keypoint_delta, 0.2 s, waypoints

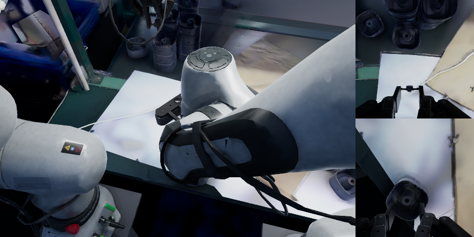R 48 627 299, 0 100 0, 76 0 65, 43. L -69 469 648, 5 100 0, 97 -5 -25, 32. Camera 725, 0 83 56, 100 0 0

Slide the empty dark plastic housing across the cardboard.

R502499498503500502495501497 L505503514469501504531498488
